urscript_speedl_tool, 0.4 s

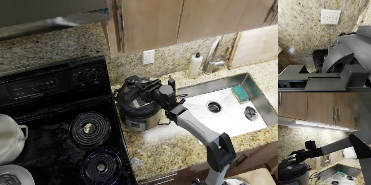R -14 952 663, -59 20 79, 12 98 -16, 41. Camera 1235, 0 83 56, 100 0 0

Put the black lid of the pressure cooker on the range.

speedl(in_tool([0.002, -0.004, 0.000, 0.37, 0.01, -0.02]), a=5)
rq_move(255)
